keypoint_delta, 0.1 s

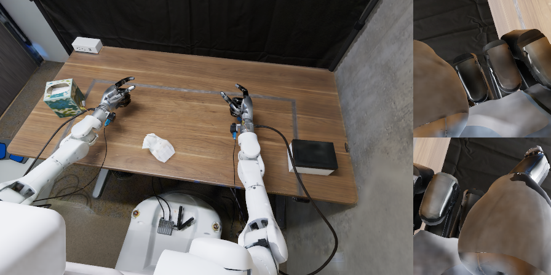R 90 727 646, -74 -9 67, -61 -35 -72, 95, tips -32 -116 241, -31 -228 238, -3 -143 149, 20 -139 146, 38 -146 136. L -316 733 687, 91 -18 37, -26 45 86, 95, tips -32 111 242, -35 223 241, -4 148 150, 15 150 144, 34 154 132. Camera 876, 0 87 50, 100 0 0

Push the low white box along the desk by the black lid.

R510496495476496472518522522t504490501i503513504
